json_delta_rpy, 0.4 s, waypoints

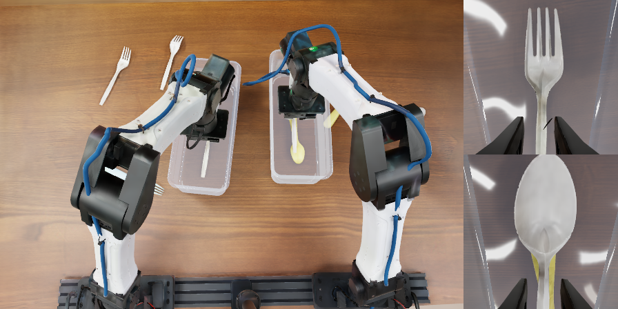R 399 -134 41, 0 0 -100, -4 -100 0, 24. L 348 78 46, 3 -1 -100, -13 -99 0, 23. Camera 22 28 908, 31 -1 -95, -2 -100 0

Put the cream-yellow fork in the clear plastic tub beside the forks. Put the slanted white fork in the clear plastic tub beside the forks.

{"right": {"position": {"x": 11.9, "y": -9.2, "z": 114.2}, "rotation": {"roll": 1.4, "pitch": -1.9, "yaw": -2.7}, "grip": 0.40}, "left": {"position": {"x": 6.5, "y": 8.3, "z": 106.1}, "rotation": {"roll": 0.3, "pitch": 0.1, "yaw": -0.5}, "grip": 0.37}}
